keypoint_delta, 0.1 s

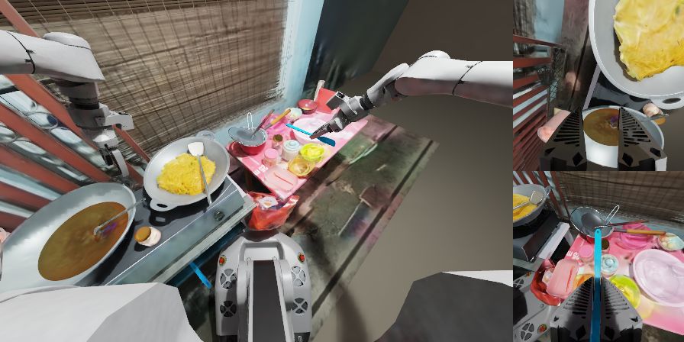R 282 477 579, -44 85 30, 56 0 83, 15. L -554 437 349, -25 94 -24, 86 10 -50, 85. Base. Head 0 54. Camera 619, -1 80 60, 100 1 0

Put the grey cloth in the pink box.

R500500500503500504497500495 L500500500504500498496500502 B500504489
